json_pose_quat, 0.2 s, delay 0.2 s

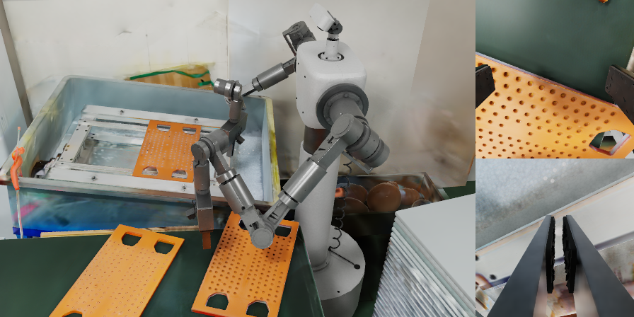R 341 -187 -34, 10 -9 -99, 56 83 -2, 5. L 478 429 80, -1 -1 -100, 4 -100 1, 94. Camera 504 1620 1180, -9 -82 -56, -99 11 0
{"right": {"position": [0.341, -0.187, -0.034], "rotation": [0.060, 0.289, 0.955, -0.030], "gripper": 0.005}, "left": {"position": [0.478, 0.429, 0.080], "rotation": [0.003, 1.000, 0.019, -0.004], "gripper": 0.094}}

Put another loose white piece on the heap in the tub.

{"right": {"position": [0.319, -0.164, -0.126], "rotation": [0.058, 0.096, 0.991, -0.067], "gripper": 0.000}, "left": {"rotation": [0.004, 1.000, 0.018, -0.004]}}
